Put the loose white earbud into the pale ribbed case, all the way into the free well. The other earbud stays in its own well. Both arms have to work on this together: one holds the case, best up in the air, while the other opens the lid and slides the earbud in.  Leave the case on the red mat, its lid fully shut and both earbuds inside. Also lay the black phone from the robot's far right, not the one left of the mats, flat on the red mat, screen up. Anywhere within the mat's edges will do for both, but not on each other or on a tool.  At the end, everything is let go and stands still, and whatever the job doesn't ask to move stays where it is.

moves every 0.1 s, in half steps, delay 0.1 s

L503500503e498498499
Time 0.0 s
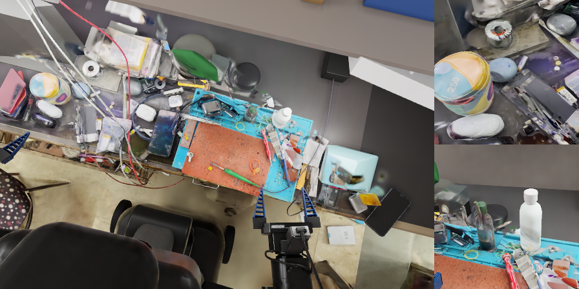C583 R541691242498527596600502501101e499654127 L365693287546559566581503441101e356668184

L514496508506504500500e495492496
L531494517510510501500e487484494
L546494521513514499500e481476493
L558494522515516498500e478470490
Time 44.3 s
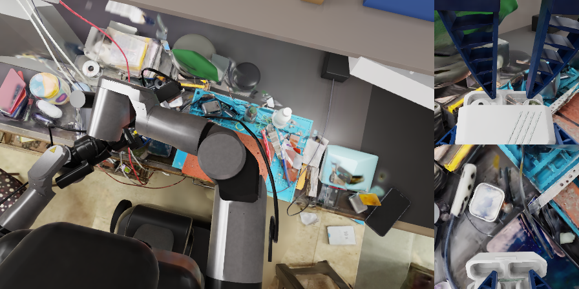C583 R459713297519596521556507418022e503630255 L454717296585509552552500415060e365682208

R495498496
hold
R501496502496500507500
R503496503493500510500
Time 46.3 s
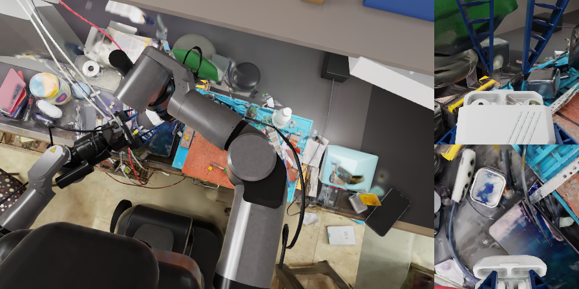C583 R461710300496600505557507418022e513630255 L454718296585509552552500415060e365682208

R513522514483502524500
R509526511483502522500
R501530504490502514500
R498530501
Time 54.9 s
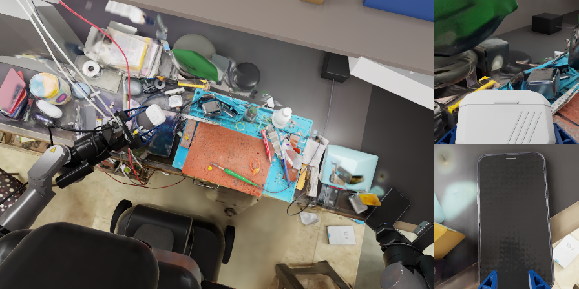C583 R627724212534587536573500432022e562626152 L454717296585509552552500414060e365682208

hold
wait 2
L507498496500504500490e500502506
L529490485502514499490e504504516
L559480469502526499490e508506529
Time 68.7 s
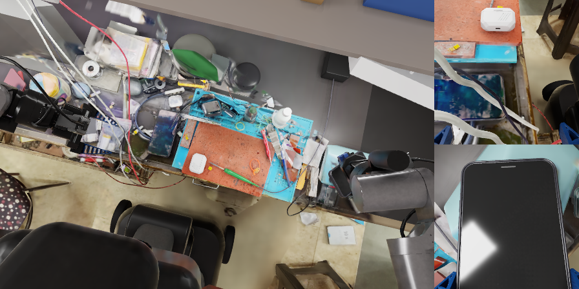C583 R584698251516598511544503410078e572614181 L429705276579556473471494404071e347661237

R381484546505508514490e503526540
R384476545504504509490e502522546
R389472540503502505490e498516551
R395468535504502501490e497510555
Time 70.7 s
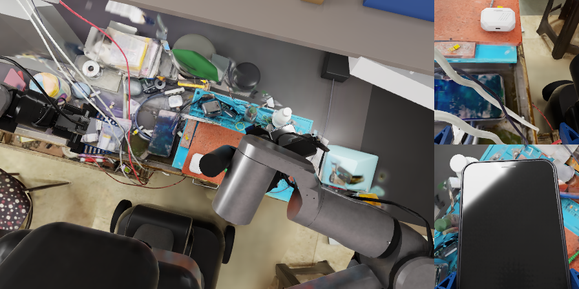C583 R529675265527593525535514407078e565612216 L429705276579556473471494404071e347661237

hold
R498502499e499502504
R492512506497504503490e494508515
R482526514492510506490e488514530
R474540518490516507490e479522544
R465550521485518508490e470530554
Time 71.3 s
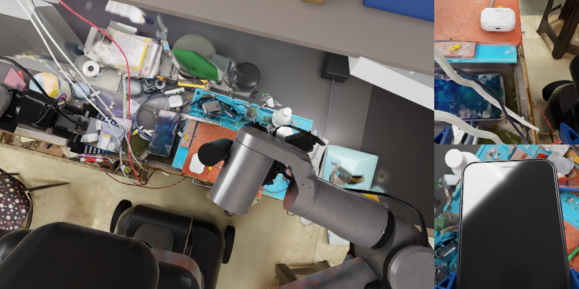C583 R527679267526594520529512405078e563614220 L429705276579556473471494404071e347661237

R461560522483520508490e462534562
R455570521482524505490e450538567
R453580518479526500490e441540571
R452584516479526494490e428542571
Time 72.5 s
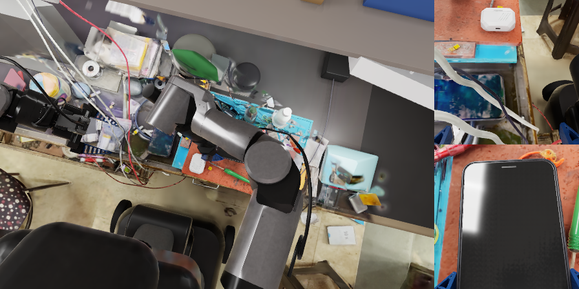C583 R504723274548585479475490404078e519636252 L429705276579556473471494404071e347661237

R489524509508508477490e431516508
R493516510507506481490e443514503
R493510509506504485490e456510500
R498504506505504491490e475506499
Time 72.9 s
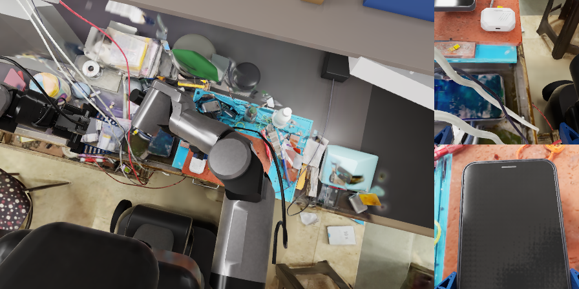C583 R503727276557580480469498405078e508639253 L429705276579556473471494404071e347661237

Re492502500
hold
hold
hold
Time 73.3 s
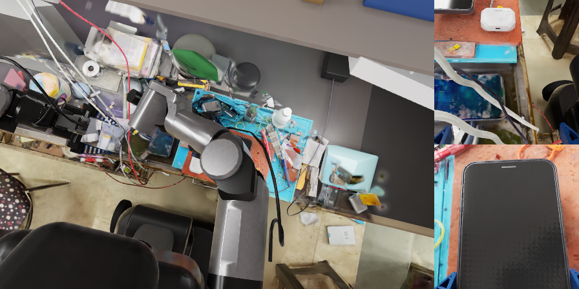C583 R503727276558579481469500405078e505640253 L429705276579556473471494404071e347661237

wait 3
R500506500
R500510500
R499512498
R499512496
R501512498e491492502
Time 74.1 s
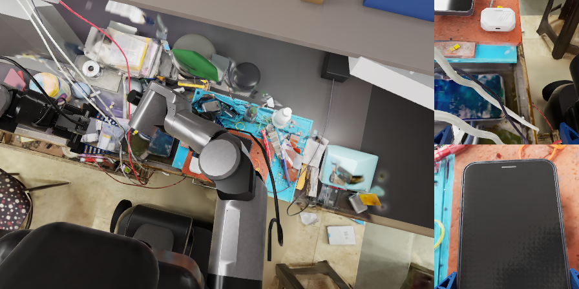C583 R503728276559579481469500405078e505640253 L429705276579556473471494404071e347661237

R501512498e491492504
R503504505
R499504502502498499490
R498508499
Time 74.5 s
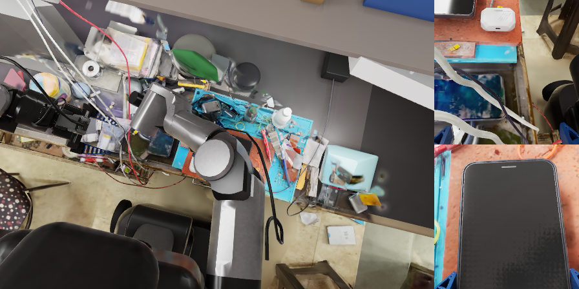C583 R503730276559579481469500405078e503640253 L429705276579556473471494404071e347661237

R498510499
R500510500
R501510498
R499510498
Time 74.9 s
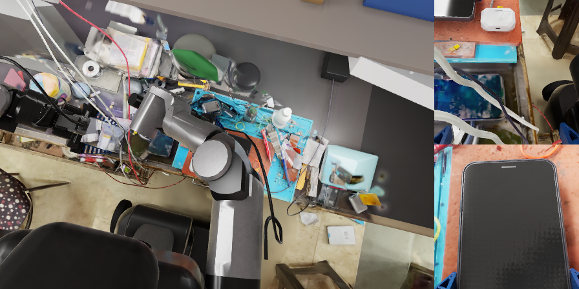C583 R503731276559578482469501405078e503641253 L429705276579556473471494404071e347661237

R499510498
R499510498
R501506498
R501504498
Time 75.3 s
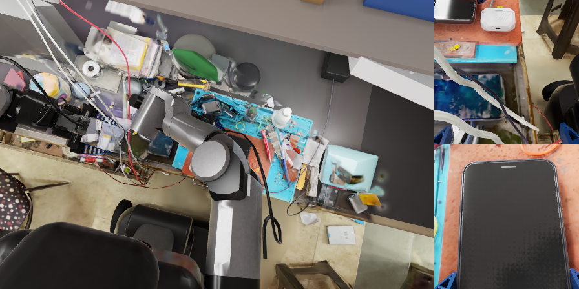C583 R503732276559578482469501405078e502641253 L429705276579556473471494404071e347661237

hold
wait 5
R500500500500500500514
R500500500500500500514
R500500500500500500512
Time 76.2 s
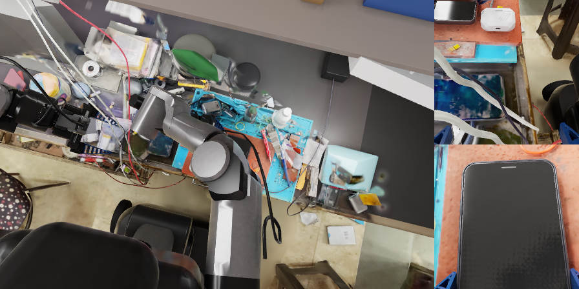C583 R503733276559579482469501405089e502642253 L429705276579556473471494404071e347661237

hold
hold
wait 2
R498488499
R496476501
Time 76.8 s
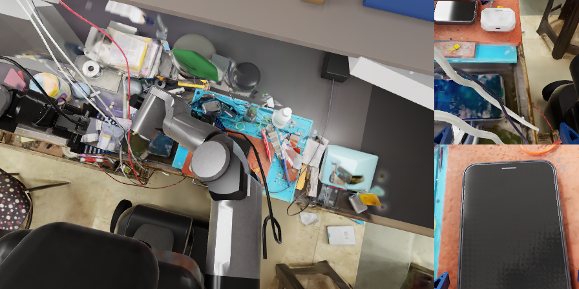C583 R503733276559578482470501405091e502641253 L429705276579556473471494404071e347661237

R493470504
R492468506
R493470504
R493470504
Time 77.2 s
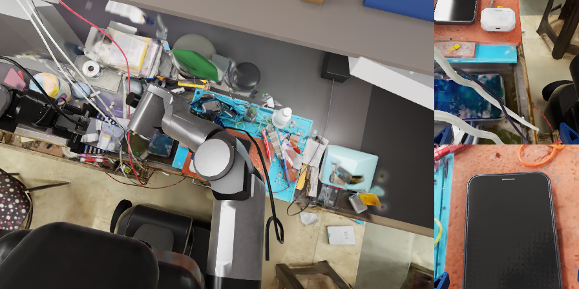C583 R502727276560578481470501405091e504638254 L429705276579556473471494404071e347661237

R493470504
R493468504
R493468504e498466508
R493470504e496466507
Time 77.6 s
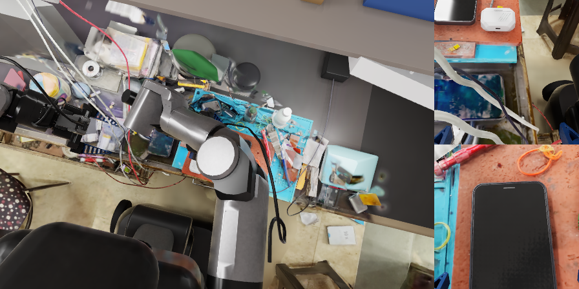C583 R501722276559578481469500405091e505635254 L429705276579556473471494404071e347661237

R500480508
R499492504
hold
hold
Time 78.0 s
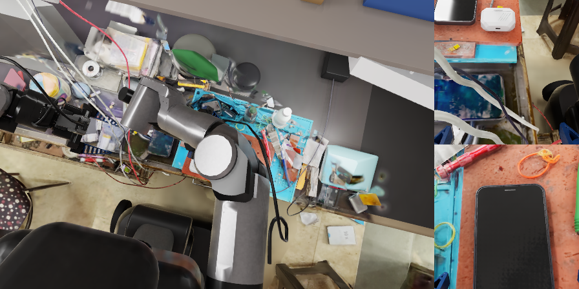C583 R501719277559579482470501405091e504631255 L429705276579556473471494404071e347661237

hold
hold
hold
hold
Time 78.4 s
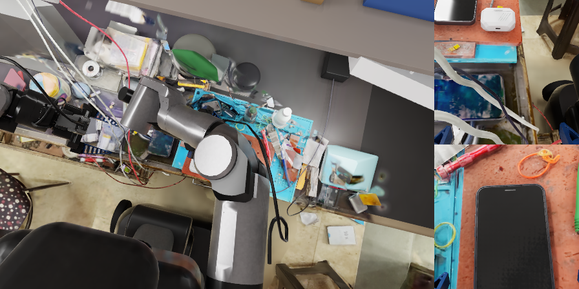C583 R501719277559579482469501405091e504631255 L429705276579556473471494404071e347661237

hold
hold
hold
hold
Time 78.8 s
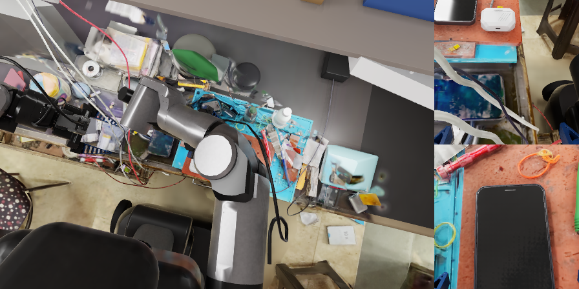C583 R501718277559579482469501405091e504631255 L429705276579556473471494404072e347661237

hold
hold
hold
hold
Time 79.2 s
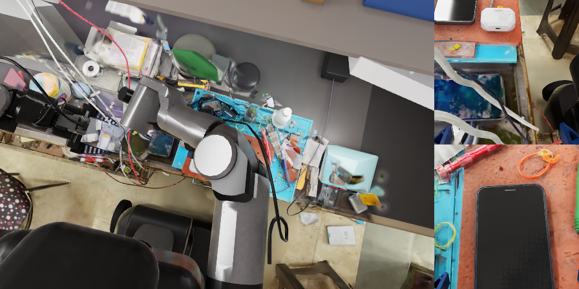C583 R501718277559579482469501405091e504631255 L429705276579556473471494404072e347661237

done
